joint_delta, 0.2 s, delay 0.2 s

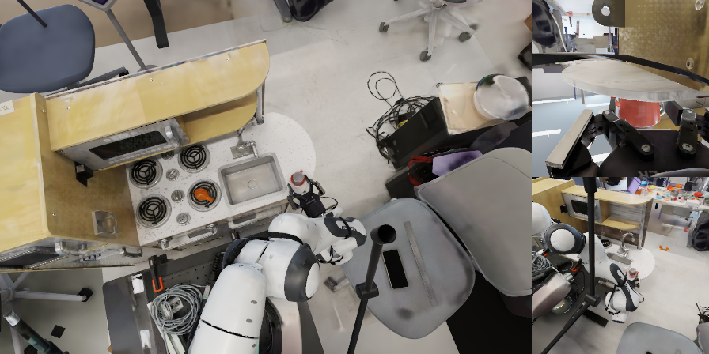R joints -33 95 -30 -79 142 76 -153, 516 -399 26, 97 23 -4, -23 97 0, 72. Camera 254 -196 1070, 28 -8 -96, -27 -96 0

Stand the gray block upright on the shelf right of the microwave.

R502495502494504504497499
